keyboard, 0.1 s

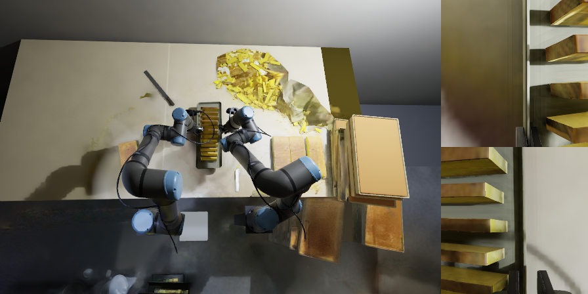R 107 1470 535, -31 95 0, 95 31 1, 18. L -64 1506 533, 28 96 1, 96 -28 1, 5. Camera 1566, 5 96 28, 100 -6 0

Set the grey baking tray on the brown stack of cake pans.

R> a1 f3 x1 L> x5
